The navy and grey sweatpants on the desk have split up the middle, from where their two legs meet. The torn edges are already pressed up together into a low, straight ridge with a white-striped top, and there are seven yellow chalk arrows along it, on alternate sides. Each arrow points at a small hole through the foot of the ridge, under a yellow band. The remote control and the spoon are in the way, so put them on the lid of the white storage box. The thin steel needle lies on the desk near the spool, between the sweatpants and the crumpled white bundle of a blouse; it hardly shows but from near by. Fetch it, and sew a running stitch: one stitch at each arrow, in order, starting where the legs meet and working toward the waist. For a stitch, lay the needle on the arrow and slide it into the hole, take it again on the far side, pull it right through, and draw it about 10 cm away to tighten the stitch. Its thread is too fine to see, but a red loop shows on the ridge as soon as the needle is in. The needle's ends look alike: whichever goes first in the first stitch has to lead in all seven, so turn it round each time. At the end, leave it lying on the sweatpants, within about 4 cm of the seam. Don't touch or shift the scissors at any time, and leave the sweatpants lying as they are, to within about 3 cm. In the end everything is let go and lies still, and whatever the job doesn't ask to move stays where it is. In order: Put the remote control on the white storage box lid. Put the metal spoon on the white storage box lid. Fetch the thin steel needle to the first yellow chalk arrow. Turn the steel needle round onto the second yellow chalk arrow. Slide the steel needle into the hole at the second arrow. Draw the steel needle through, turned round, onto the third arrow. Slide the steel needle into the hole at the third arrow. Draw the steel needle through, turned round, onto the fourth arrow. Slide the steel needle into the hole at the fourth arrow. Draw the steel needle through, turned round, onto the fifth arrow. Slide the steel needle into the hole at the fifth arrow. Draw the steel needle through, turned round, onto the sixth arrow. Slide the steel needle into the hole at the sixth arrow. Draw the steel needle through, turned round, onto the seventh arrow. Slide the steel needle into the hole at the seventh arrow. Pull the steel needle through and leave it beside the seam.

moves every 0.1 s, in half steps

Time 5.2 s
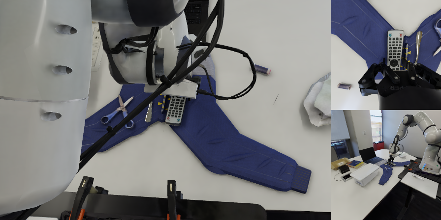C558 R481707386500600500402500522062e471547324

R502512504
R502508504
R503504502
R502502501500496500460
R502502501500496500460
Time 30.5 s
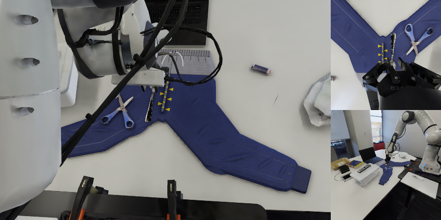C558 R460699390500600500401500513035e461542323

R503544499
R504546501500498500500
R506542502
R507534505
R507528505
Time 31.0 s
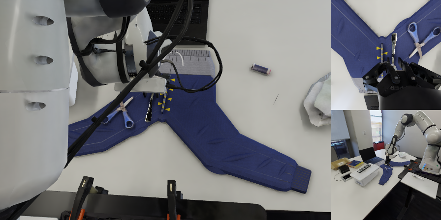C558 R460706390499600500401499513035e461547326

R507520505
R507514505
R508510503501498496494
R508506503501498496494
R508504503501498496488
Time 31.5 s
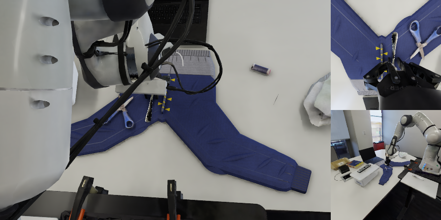C558 R460708390499600500401499513028e462549327

R508504503499498497493
R508504503499498497488
R506504502499498497493
R503502499499498497480
R501502498499498497485
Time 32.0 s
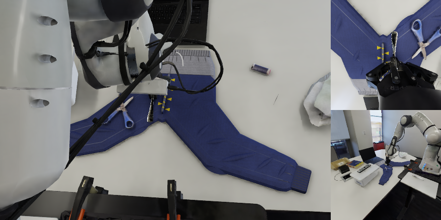C558 R461708390500600500401500512010e461549327

R498500499500500500488
R498500499500500500491
R498500499500500500491
R498500499500500500491
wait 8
R498480499500506500491
R500460500500512500491
R498420499500524500491
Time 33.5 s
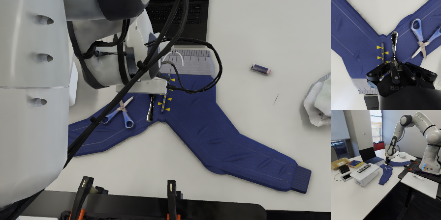C558 R461707391501600501401500514009e460548326

R499384497499532502491
R492344487497542501491
R484318477496550502491
R454312468493558503491
R427318462493564503491
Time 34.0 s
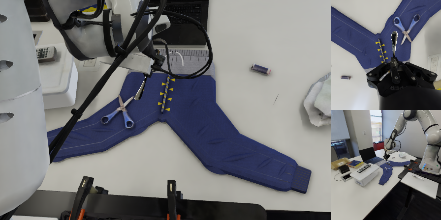C558 R459684396501600503409500541009e456533319

R389352460493566503491
R362384461495568504491
R343428463495564504491
R338460467493560503491
R342482472493556503491
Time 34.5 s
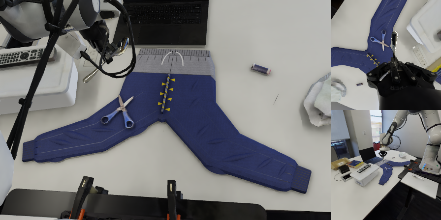C558 R431667396501600503430499572009e442522310

R345492479493554503491
R347494490493554503491
R346498499493554503491
R344502505493554503491
R342508508493554503491
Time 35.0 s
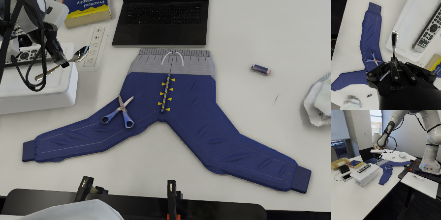C558 R400666395501600502457498590009e428524309

R342510508493554503491
R341510510494554501491
R350510511494550501491
R358512512494548501491
R388522511493540503491
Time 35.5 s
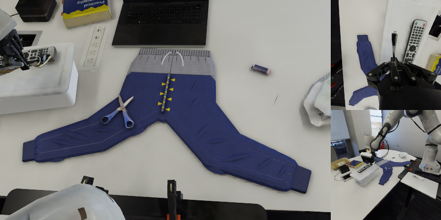C558 R371667396501600503485497599009e414532309

R416534510492534502491
R449546507492524502491
R471554507492516502491
R486554503492510502491
R492550502493508503491
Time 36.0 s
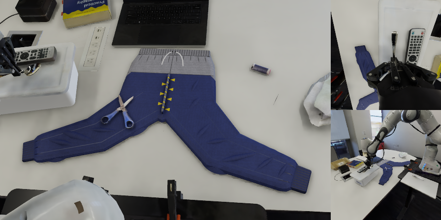C558 R362675397502600502495498600009e408540312

R494536501495506504491
R493526500495504504491
R492516502497504505491
R492510502497504505491
R493506500497504505491
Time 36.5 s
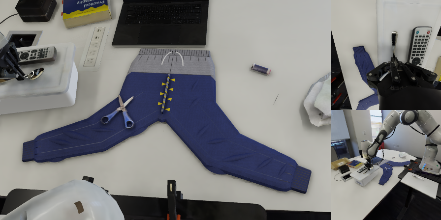C558 R362680397503600501496499600009e407544313

R493504500497504505491
R494502498497504505491
R494500498497504505491
R494500498497504505491
R494500498497504505491
R497500498497504505491
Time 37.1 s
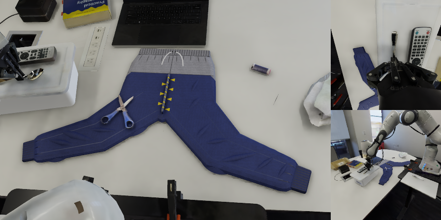C558 R361680397501600501497499600009e407544314

hold
hold
hold
hold
hold
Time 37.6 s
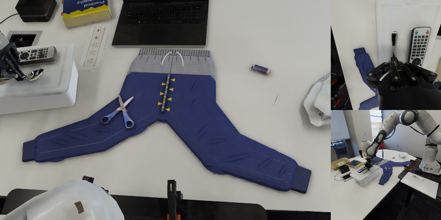C558 R361680397500600500498500600009e407544314

hold
hold
R497500498
R497500498
R497500498500500500517
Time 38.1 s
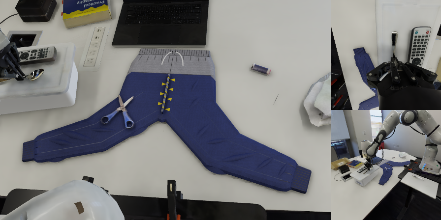C558 R361680397500600500498500600009e407544314

R497500498500500500517
R498500499500500500517
R500500500500500500508
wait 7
R501480498498498499500
R501460498498494499500
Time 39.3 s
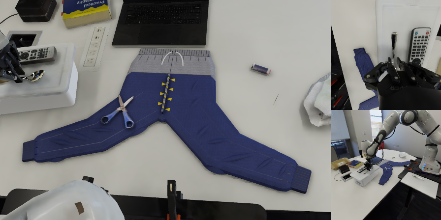C558 R361680397500600500497500600026e407544314

R518432498498488499500
R538408494500482500500
R592422490499478497500
R641448478499476497500
R684476468498474496500
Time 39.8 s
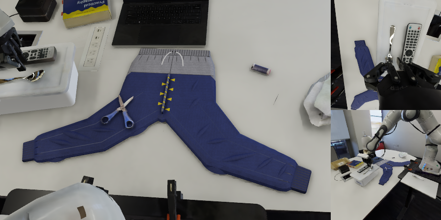C558 R371670400499600499487501599026e413537313

R705492463499472497500
R707498463501470498500
R702496459503468499500
R695492459503468499495
R691490458503468499495
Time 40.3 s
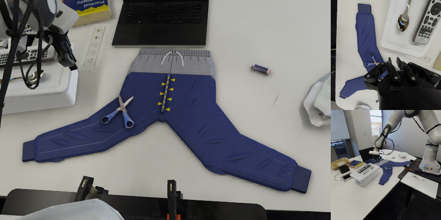C558 R410673399500600498470502595023e429530314

R687490461503468499495
R686492462504468501500
R686492465506468499500
R686494465504468498500
R685494467504470498500
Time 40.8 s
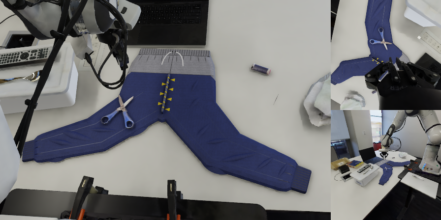C558 R447674396500600498454501589020e446527314

R681494469503470499500
R680496471503468499500
R681498473504468498500
R680500478504468498500
R678504484504468498500
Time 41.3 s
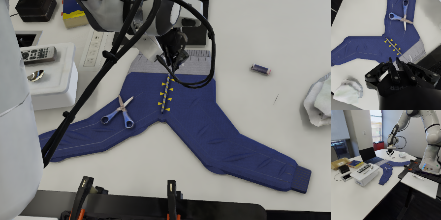C558 R483675392499600499439500579020e462527313

R679508489502468497495
R680514495501468498495
R682518496499468497500
R684520497498468499500
R685520498498468499500
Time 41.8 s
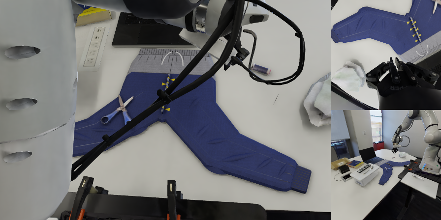C558 R519676389499600501426499567015e479533311

R685520498498468499500
R677530500498468499500
R667538503498468499500
R635560508497474498500
R609576511497478498500
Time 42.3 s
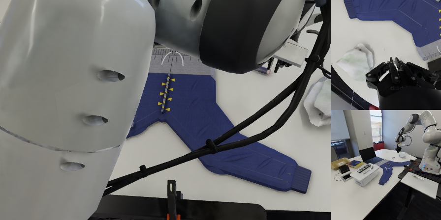C558 R550680387499600501416499554015e494545310

R573594514497486498500
R550602515498490496500
R531606514498492496500
R523604513498494496500
R518584512501496496500
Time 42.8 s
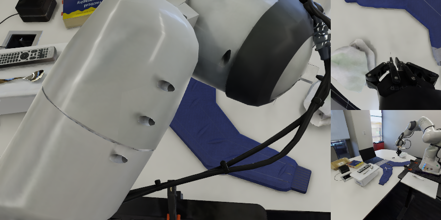C558 R557698387497600499414498551015e500561313

R517566514501496496500
R517540514502496494500
R515518513502496494500
R514506512502496494500
R512500511502496494500
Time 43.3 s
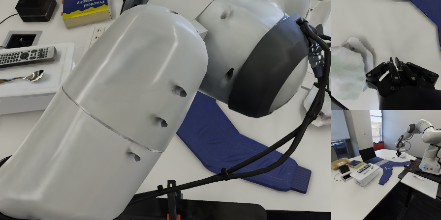C558 R558704388497600500414498551015e501568314

R510500507500496493500
R508502506499496494500
R507504505501496496500
R503504502
R502504501
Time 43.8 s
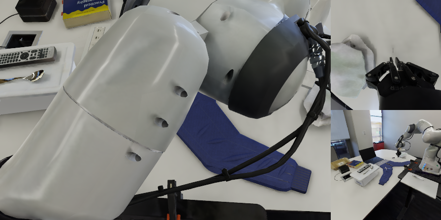C558 R559705388499600500413499549015e501568314

R500502500
hold
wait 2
R496510495
R493522493
R491524492
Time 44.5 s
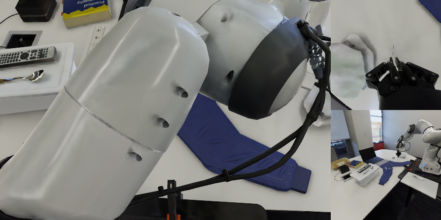C558 R559706388500600500413500549015e501569314

R491528492
R495526494
R496524495
R498516499
R502516501
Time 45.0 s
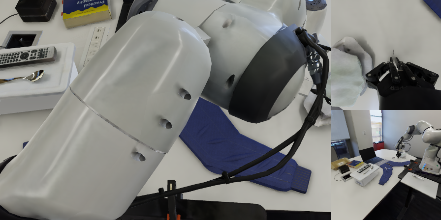C558 R557710387499600500413499549015e501572314

R503516502
R503518502
R502518501
R502514501
R502510501
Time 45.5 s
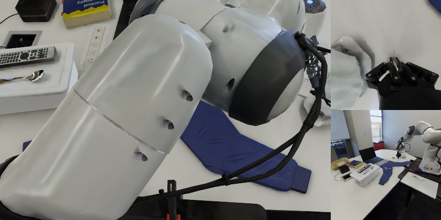C558 R558712387499600500413499549015e501573314

R502510501
R500510500
R500510500
R499510497
R499510497
R498510496
R498510496
R498510496
R498510496
R498510496
R498510496
R498508496498500499494
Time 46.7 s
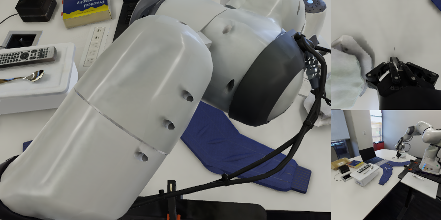C558 R558712387500600500413500549014e501574314

R498504496498500499494
R497504498498500499487
R494504498500500500491
R494502498500502500493
R494502498
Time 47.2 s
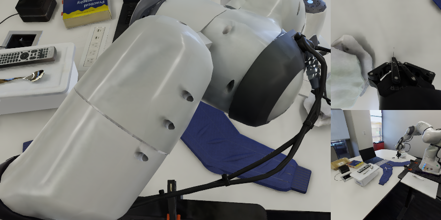C558 R559712387500600500413500549001e501574314

R494494498
R494484498
R494474498
R494462498
R494450498
R494438498
R492434497
R490436493
R488444489
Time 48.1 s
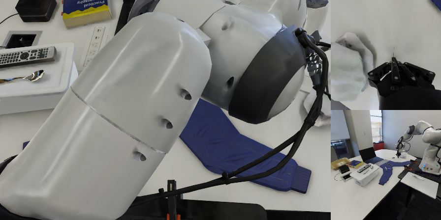C558 R560709389501600501413500549001e501572314

R485454487
R484458484
R484462484
R486462485
R486462488
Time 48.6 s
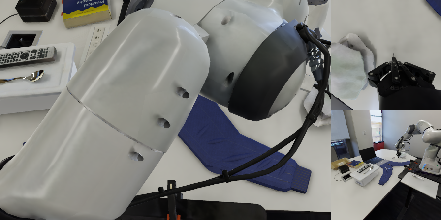C558 R559706388501600501413500549001e501570314

R486470488
R488480489
R490492490
R493500493
R497506498
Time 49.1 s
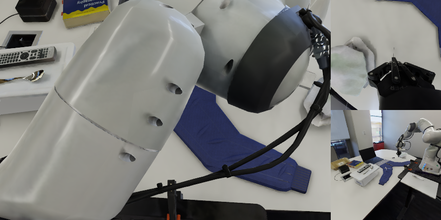C558 R558703387500600500413500549001e500565313

R501506503
R502504504
R504504505
R504504505
R504504505
R504504505
R504504505
R504504505
R504484505500508500500
R504464505500516500500
R471450500500534500500
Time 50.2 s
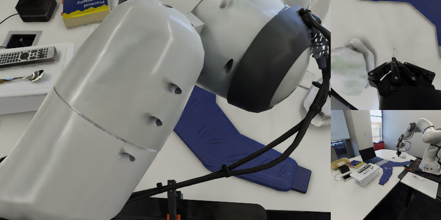C558 R557701387500600501416499554001e499563314

R439442490498548499500
R390452476496560499500
R355464461497566498500
R336474453498568496500
R330480444498570496500
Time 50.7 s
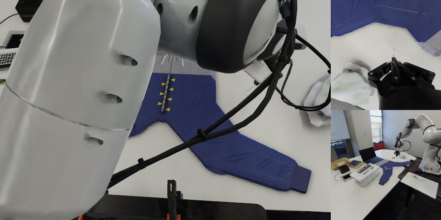C558 R537697388498600500442499582001e489553317

R332480438498572496500
R335478436498572496500
R340476437499572494500
R340474439499572494500
R354474444501568496500
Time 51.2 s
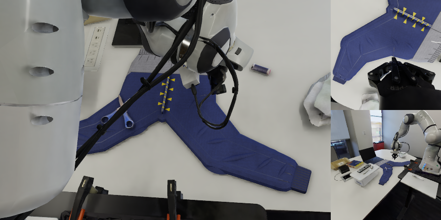C558 R505698383498600499484501599001e472543321

R366476447501562496500
R401486454501550496500
R429498459501540496500
R465512466501526496499
R486524474501516496500
